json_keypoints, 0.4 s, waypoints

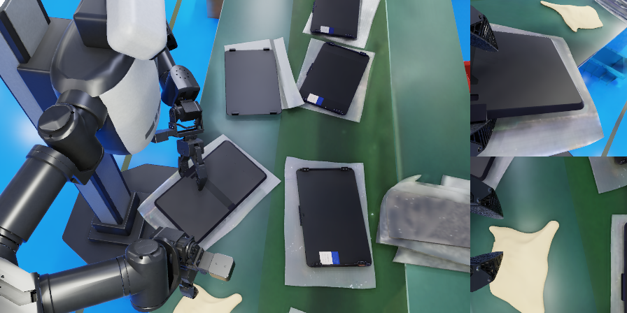R 270 -381 146, 17 -3 -98, -20 -98 0, 46. L 180 -57 34, 15 -68 -72, -66 47 -58, 80. Camera 404 -660 1242, -7 52 -85, 99 14 0
{"right": {"points": [249.7, -377.5, 264.7, 276.8, -348.8, 146.6, 263.5, -413.8, 146.4]}, "left": {"points": [162.2, 25.2, 119.5, 146.5, -33.2, 4.4, 212.8, -80.3, 62.9]}}

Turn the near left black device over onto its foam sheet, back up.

{"right": {"points": [249.6, -377.3, 264.7, 276.7, -348.8, 146.7, 263.6, -413.1, 146.4]}, "left": {"points": [146.3, 38.4, 120.7, 130.9, -19.9, 5.5, 197.1, -66.8, 63.8]}}
